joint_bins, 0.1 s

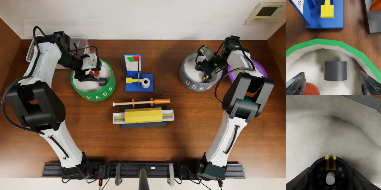R joints -15 137 112 -48 -26 -56, 529 -314 59, 36 37 -86, 71 -70 0, 44. L joints 9 122 108 -78 34 101, 416 224 156, 6 -57 -82, -100 0 -7, 62. Camera 43 1 785, 39 1 -92, 1 -100 0

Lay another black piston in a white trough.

129 124 128 122 129 137 92 128 128 128 128 128 128 171
